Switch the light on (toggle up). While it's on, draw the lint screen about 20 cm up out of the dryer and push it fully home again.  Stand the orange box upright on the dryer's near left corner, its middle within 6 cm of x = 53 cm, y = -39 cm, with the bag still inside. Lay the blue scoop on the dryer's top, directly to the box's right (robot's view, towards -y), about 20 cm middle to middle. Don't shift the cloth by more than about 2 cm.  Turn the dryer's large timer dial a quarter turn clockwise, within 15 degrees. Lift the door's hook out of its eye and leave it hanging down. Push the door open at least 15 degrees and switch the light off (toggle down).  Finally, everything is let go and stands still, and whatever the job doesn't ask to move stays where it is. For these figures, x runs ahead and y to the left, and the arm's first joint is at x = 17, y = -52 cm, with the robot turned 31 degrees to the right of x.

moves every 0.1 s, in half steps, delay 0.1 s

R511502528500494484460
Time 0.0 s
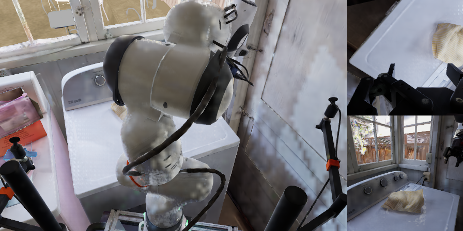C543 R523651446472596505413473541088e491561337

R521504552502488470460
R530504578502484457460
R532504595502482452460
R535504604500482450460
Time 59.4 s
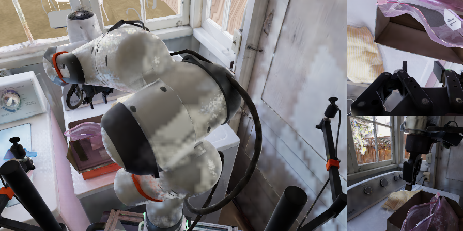C543 R424654427492599511420500440050e493564320

R415478495491472495500
R436478495491478495500
R433478495492478494500
R429478497492476494500
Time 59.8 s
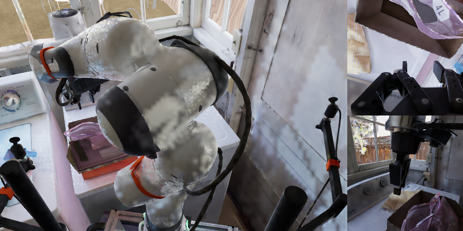C543 R413654426491599508428499430050e490562327

R416478497492472494500
R437478496492478494500
R436484498492476494500
R432488500494474492500
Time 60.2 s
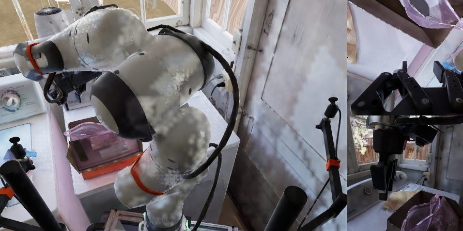C543 R401654425491599505438498422050e486561335

R420490498494470492500
R442488497497478492500
R440494499497476492500
R440500499498472490500
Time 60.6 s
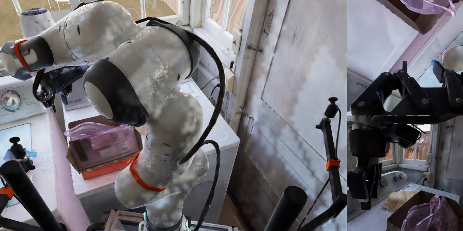C543 R389655424490599501448496414050e481561343

R430504498498468490500
R449500501499476489500
R446506501499476489500
R443510502499474489500
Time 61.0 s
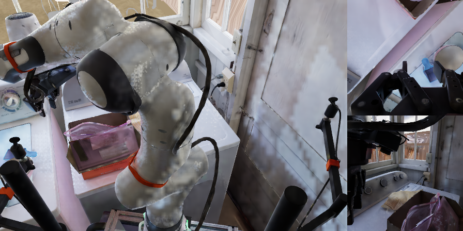C543 R379659422491600498460494408050e476562351

R433516498498470490500
R451508502499476492500
R449514501499476492500
R446518501502474491500
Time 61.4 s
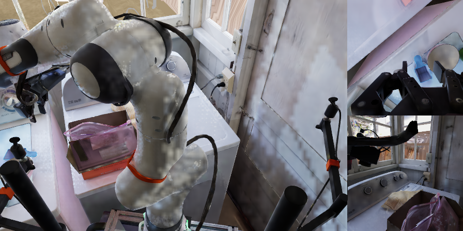C543 R369664419492600495473493404050e470564359

R439526498502470491500
R452516501502478491500
R448520503501478493500
R444522504502474494500
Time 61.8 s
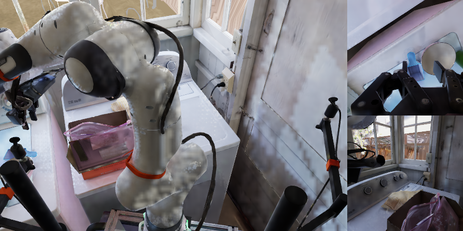C543 R360670416495600492485491401050e464567366

R436528504502470494500
R451518505502478494500
R454528508502480494500
R457538513505480494500
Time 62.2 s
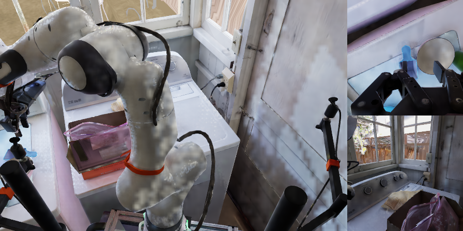C543 R352677413497599489498489401050e457572372

R457544513505480494500
R466532515507486495500
R475530520507492498500
R486524525507496498500
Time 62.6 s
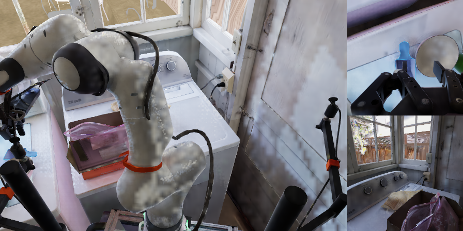C543 R347686412499599488506488401050e452577377

R494520529508498499500
R497516529510498498500
R499512528510498498500
R499506528510498498500
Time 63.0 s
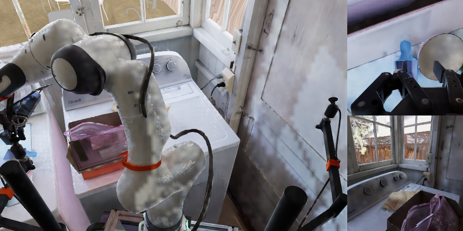C543 R345692412499599487507487401050e449579380

R501502527510500498500
R502500528510500498500
R502500528510500498500
R502502528511500496500
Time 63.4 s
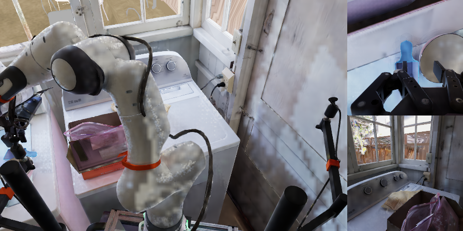C543 R345696412499599486507486401050e448581381

R502496528511500496500
R502490528511500496500
R502484528511500499500
R502482528511500499500
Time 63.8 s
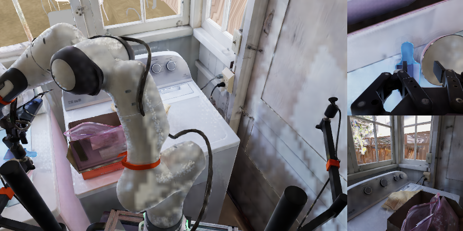C543 R345698412499599486507486401050e448582382

R504482527513500498500
R505482525511500496500
R503482521510502498500
R504482514507502498500
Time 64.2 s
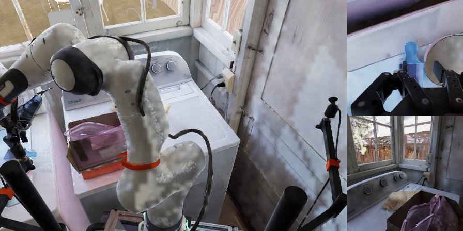C543 R345697414499599489509489401050e447582382

R505486507
R507490501
R507496498
R508500497
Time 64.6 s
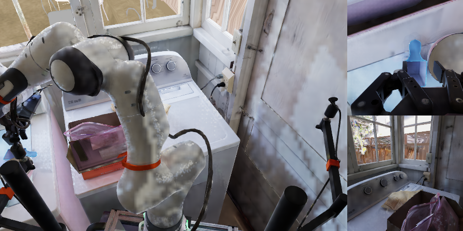C543 R344695416499600492508492401050e448581381

R510502495
R508502497
R507502498
R504500498
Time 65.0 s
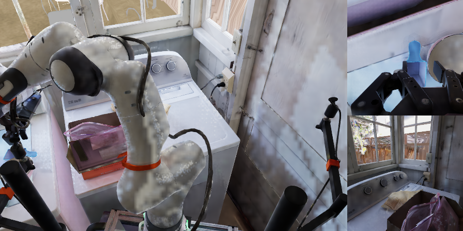C543 R345695415500600492507492401050e448581381

hold
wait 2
R510524498500496500492
R515548497500492500492
R515562497499492502494
